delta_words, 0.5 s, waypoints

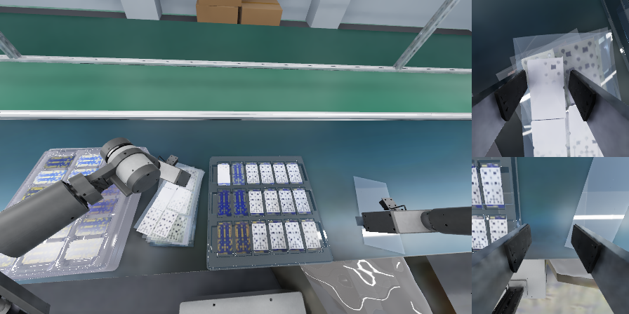R 414 505 140, -1 97 25, 100 0 5, 48. L -174 589 308, 13 94 32, 92 1 -38, 50. Camera 620, 5 83 56, 100 -7 0

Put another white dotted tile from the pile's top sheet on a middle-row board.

R right 0 tipaway 0 open 1 L right 3 tipaway 0 close 15
